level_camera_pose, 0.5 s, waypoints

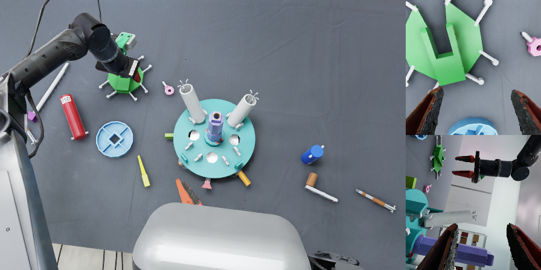R -41 843 109, -46 6 88, -20 -98 -4, 41. L -209 937 420, 14 99 0, 94 -13 -31, 59. Camera 1027, 0 96 26, 100 0 0
R490711277454506588480402496041 L448734355514599500594487469059

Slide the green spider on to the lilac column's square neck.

R490711277454506588480402496042 L441744355500600500599500489060
